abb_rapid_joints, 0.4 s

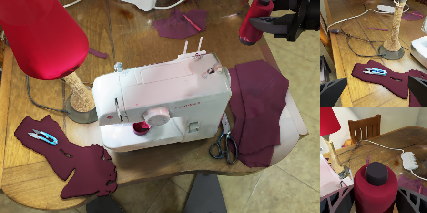R joints -19 -2 30 -96 70 29 51, 474 -284 389, 55 72 -43, 79 -61 0, 44. L joints 130 -63 -166 -127 -17 48 -82, 259 412 274, 75 -33 -57, -39 -92 1, 90. Camera 106 3 796, 42 -8 -91, -18 -98 0
T_ROB_R: MoveAbsJ [-18.6,-1.9,29.8,-96.1,69.7,28.7,50.9], vmax, fine, tool0;
T_ROB_R: g_MoveTo 43.7;
T_ROB_L: MoveAbsJ [129.8,-63.1,-166.2,-127.4,-16.6,48.4,-82.0], vmax, fine, tool0;
T_ROB_L: g_MoveTo 89.8;

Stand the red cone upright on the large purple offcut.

T_ROB_R: MoveAbsJ [-23.2,8.9,23.9,-101.9,75.6,19.1,42.9], vmax, fine, tool0;
T_ROB_R: g_MoveTo 30.5;
